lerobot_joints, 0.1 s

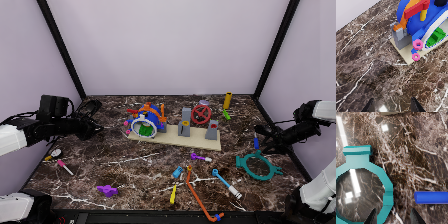R joints -19 93 56 -57 -32 -97, 265 -413 62, 15 51 -84, 96 -29 -1, 39. L joints -15 59 40 -20 13 24, 301 282 162, 66 -40 -63, -62 -76 -17, 44. Camera -173 -25 634, 76 3 -65, 2 -100 -2
{"right_j1.pos": -18.7, "right_j2.pos": 92.6, "right_j3.pos": 55.9, "right_j4.pos": -57.4, "right_j5.pos": -31.8, "right_j6.pos": -97.3, "right_grip.pos": 41, "left_j1.pos": -14.5, "left_j2.pos": 59.2, "left_j3.pos": 39.9, "left_j4.pos": -20.4, "left_j5.pos": 12.6, "left_j6.pos": 23.6, "left_grip.pos": 47}

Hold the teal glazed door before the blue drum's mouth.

{"right_j1.pos": -18.9, "right_j2.pos": 92.6, "right_j3.pos": 55.2, "right_j4.pos": -57.8, "right_j5.pos": -30.3, "right_j6.pos": -98.4, "right_grip.pos": 41, "left_j1.pos": -2.8, "left_j2.pos": 59.0, "left_j3.pos": 44.8, "left_j4.pos": -36.0, "left_j5.pos": 34.6, "left_j6.pos": 30.6, "left_grip.pos": 47}
